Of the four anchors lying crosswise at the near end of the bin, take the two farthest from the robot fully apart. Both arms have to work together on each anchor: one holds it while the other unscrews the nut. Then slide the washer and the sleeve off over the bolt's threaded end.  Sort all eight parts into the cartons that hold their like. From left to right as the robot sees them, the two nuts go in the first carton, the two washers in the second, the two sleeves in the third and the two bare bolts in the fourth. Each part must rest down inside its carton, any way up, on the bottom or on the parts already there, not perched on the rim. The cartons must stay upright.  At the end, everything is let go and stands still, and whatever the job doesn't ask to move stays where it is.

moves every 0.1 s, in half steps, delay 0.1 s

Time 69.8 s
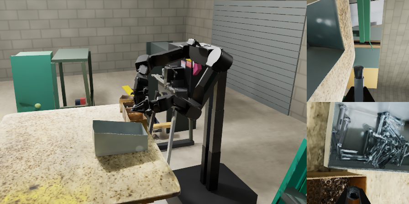C519 R475657658491588454408475469011e484596755 L469640618402519501481402501009e565665663

R468538537560516481490e524494426
R468556537548516483490
R472574532533512490490
R481596519518510496490
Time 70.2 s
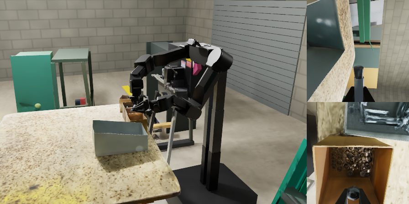C519 R472664664501599485405497470011e487595744 L469640618402519501481402501009e565665663

R495598509510506497490
R496586499
R495568496
R495558496
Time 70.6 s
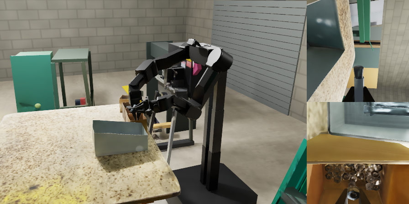C519 R472683665504599490404501472011e492603736 L469640618402519501481402501009e565665663

R494540500
R494524500
R492508499
R494504500
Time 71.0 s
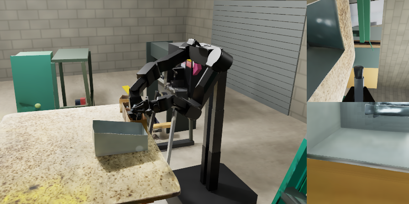C519 R472689665504599491404501473011e495606732 L469640618402519501481402501009e565665663

R498502499501498503514
R501502498501498503508
R501502498501498503507
hold
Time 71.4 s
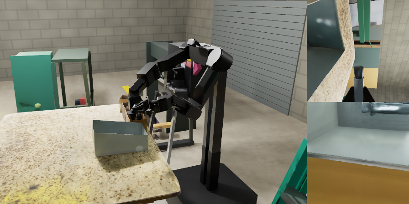C519 R471689665503600491404501473020e495606732 L469640618402519501481402501009e565665663

hold
hold
R497480501
R497462503
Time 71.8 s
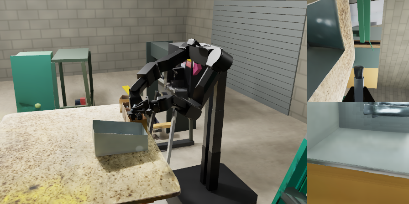C519 R472689665503600492404500472020e495605732 L469640618402519501481402501009e565665663

R497420501
R484386509
R474374501486512493522e456460571
R486388491476522483522e464478566
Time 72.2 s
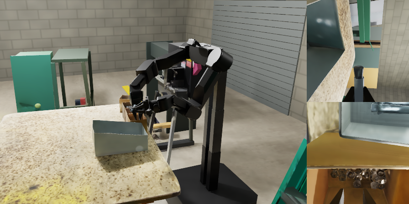C519 R473677666504600494404502473024e491602738 L469640618402519501481402501009e565665663

R500420475463538466513
R500444475461546459500
R496454475458550456500
R500470483460548456500
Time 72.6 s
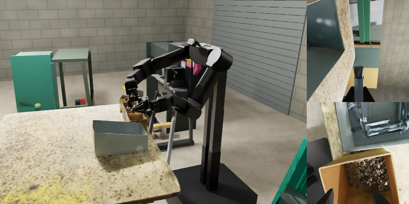C519 R473662659522592466403523499041e487603748 L469640618402519501481402501009e565665663

R503466480459548454500
R502458475457550453500
R503456473457550453500
R506456477457550453500
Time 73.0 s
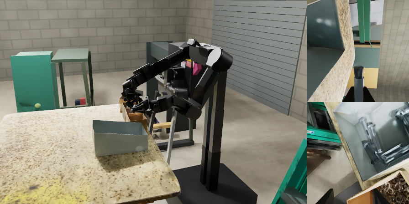C519 R474656652530568433421557522041e487615757 L469640618402519501481402501009e565665663

R503456480458548456500
R505456480460544458500
R501454479458548456500
R505450474455550454500e563596503
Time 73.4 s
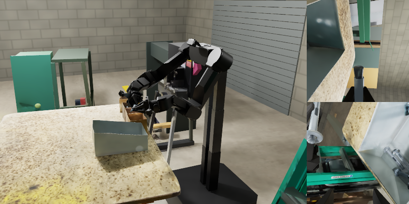C519 R473650646516537408454585526041e494630762 L469640618402519501481402501009e565665663

R510450465455548454500e574594482
R519444452452546451500
R511448451463534466500
R499460460473524475500
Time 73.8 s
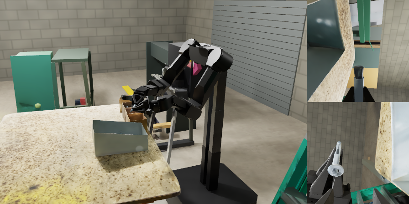C519 R473644639488508401491599509041e506647759 L469640618402519501481402501009e565665663

R486476474486512486500
R486496485496504494500e493486485
R484504497e485486501
R489502502
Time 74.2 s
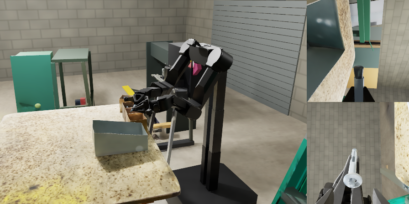C519 R474641633481500402501600500041e511649752 L469640618402519501481402501009e565665663

R483488505
R483486505
R483486505
R483488505
R487490506
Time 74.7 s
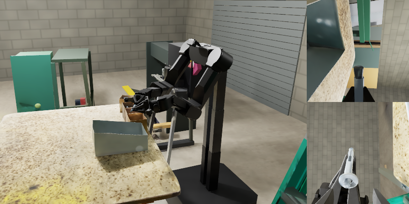C519 R474641633481501402501600501041e511649752 L469640618402519501481402501009e565665663

R489500507
R491502507
R494500504
hold
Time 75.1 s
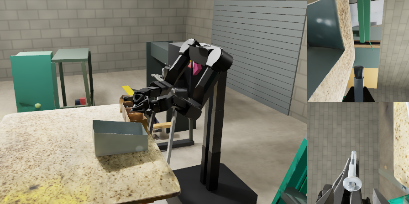C519 R473640633480501402500600501041e510648752 L469640618402519501481402501009e565665663

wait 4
R499498497
R498498493
R497500484
R498500476
R502500471
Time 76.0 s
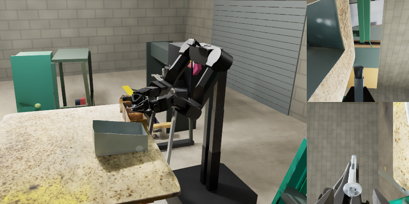C519 R470640633479501402499600501041e509647752 L469640618402519501481402501009e565665663

R511492462501498498500
R515490465e492478474
R511492474e491482482
R510502484
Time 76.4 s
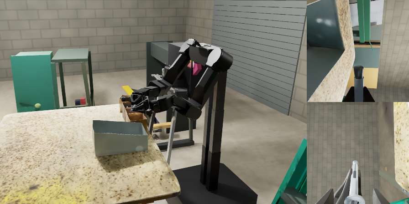C519 R470639629479501402501600501041e508644749 L469640618402519501481402501009e565665663

R507508492
R512504491
R512502491
R512502491
